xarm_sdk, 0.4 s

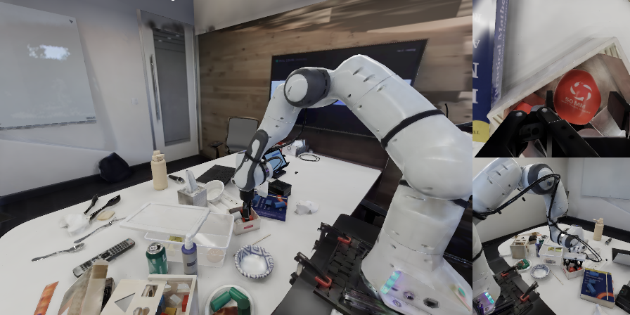R 551 -95 45, -10 -4 -99, -52 86 2, 60. Camera 78 553 654, 62 -71 -34, -75 -67 3
arm.set_servo_cartesian([550.7, -95.4, 45.3, 179.1, -6.4, -148.7])
arm.set_gripper_position(581)

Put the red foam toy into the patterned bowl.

arm.set_servo_cartesian([550.8, -99.6, 30.0, 180.6, -6.6, -149.9])
arm.set_gripper_position(583)
